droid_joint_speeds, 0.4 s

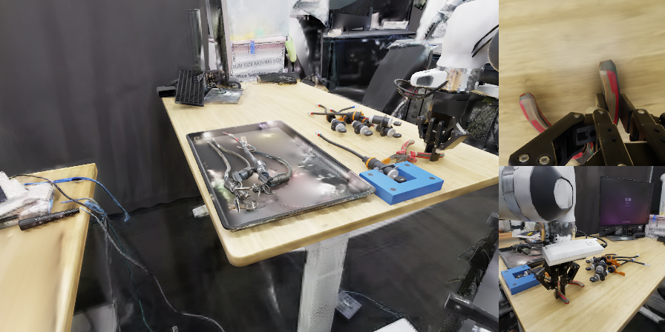R joints -107 40 67 -142 -64 139 -52, 376 -234 16, 0 1 -100, -88 48 0, 18. Camera 206 534 346, 66 -58 -48, -67 -74 -3

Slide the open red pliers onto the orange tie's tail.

[0.01, 0.00, 0.00, 0.00, 0.00, 0.00, -0.01, 0.61]
